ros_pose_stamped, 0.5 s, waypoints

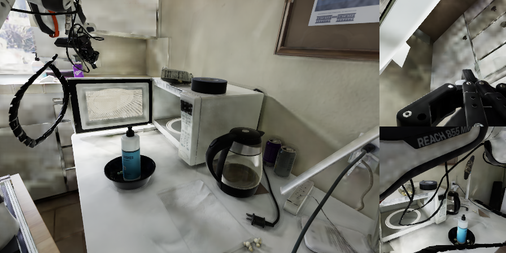R 527 600 357, 41 18 -89, -40 92 1, 0. Camera 70 -513 465, 70 61 -36, 67 -74 7
pose: {position: {x: 0.5266, y: 0.5996, z: 0.3568}, orientation: {x: -0.197, y: 0.953, z: 0.049, w: 0.224}}
gripper: {position: 0.0000}

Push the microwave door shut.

pose: {position: {x: 0.5380, y: 0.6053, z: 0.3530}, orientation: {x: -0.194, y: 0.953, z: 0.051, w: 0.225}}
gripper: {position: 0.0001}
